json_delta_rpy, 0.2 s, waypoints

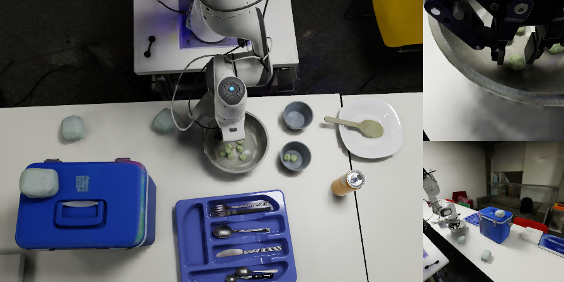R 405 51 36, 1 1 -100, 80 -60 0, 32. Camera 789 0 1248, -28 0 -96, 1 100 -1

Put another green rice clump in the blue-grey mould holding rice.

{"arm": {"position": {"x": 6.7, "y": -2.9, "z": -6.0}, "rotation": {"roll": -0.8, "pitch": 0.2, "yaw": 0.7}}}
